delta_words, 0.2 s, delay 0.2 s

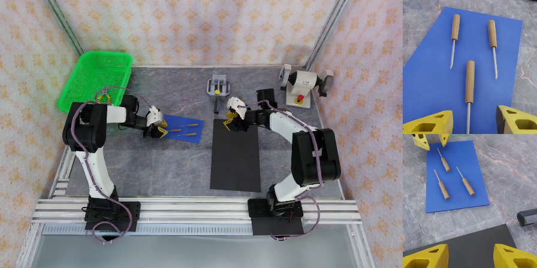R 101 799 519, -78 56 29, 34 -2 94, 31. L -167 892 533, 84 54 8, 10 -1 -100, 30. Camera 928, -1 87 49, 100 1 0

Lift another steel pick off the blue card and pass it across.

R left 6 up 5 near 10 tipnear 1 ccw 2 tipleft 2 open 1 L right 0 tipaway 0 open 1
